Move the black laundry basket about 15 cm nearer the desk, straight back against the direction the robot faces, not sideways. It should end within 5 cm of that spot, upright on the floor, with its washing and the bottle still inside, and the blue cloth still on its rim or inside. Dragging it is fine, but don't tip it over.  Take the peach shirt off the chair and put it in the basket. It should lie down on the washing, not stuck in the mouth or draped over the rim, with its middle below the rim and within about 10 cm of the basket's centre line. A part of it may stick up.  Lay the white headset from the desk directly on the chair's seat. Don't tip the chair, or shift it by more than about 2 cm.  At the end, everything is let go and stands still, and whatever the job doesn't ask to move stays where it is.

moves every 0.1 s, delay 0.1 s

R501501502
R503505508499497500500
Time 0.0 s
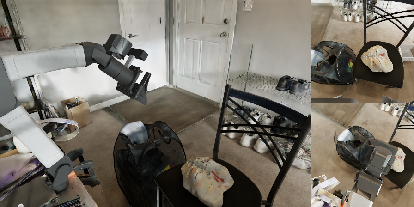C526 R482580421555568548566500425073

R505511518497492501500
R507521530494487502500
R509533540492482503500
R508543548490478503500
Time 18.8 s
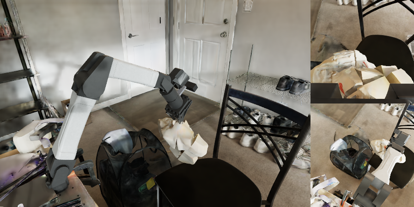C526 R523617441544580541565503424022

R509470493501504493490
R507481495501502496490
R504494497
R501503497
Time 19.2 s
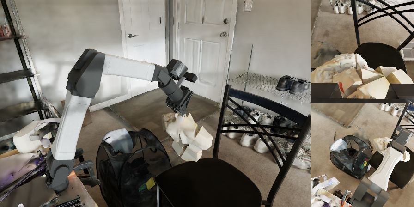C526 R525608440551576541563500423022

R499506498
R499505499
R499505500
R499505500
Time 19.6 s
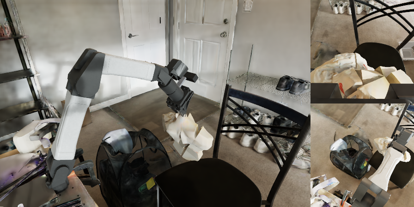C526 R525608439550576541563500422022

R499504500
R499504500
R499504500
R499504500
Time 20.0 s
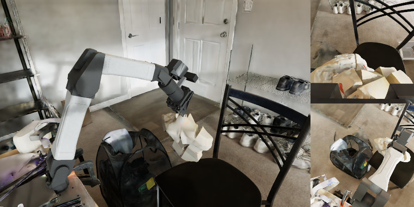C526 R525608439550576541563500422022

R499504500
R499504500
R499504500
R500504500
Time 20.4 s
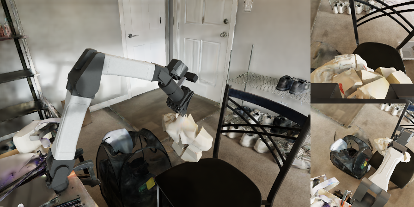C526 R525608439550576541563500422022

R500504500
R500504500
R500504500
R500504500
R499504500
R500504500
R500504500
R500503500
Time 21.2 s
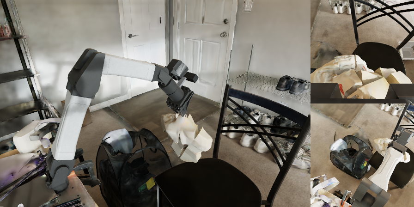C526 R525608439550576540563500422022

hold
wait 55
R495499509500498499490
R482498535500492500490
R460496568500483500490
